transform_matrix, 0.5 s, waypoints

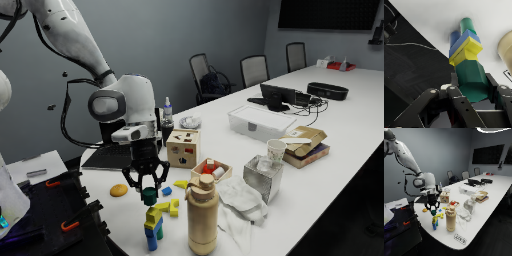R 340 -172 183, -17 -32 -93, 90 -43 -1, 39. Camera 118 -644 648, 57 69 -44, 77 -64 -1
matrix: 0.400 0.901 -0.168 0.340 0.841 -0.433 -0.324 -0.172 -0.364 -0.012 -0.931 0.183; gripper: 0.039

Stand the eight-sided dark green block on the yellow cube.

matrix: 0.412 0.898 -0.151 0.336 0.844 -0.439 -0.309 -0.186 -0.344 0.000 -0.939 0.175; gripper: 0.000
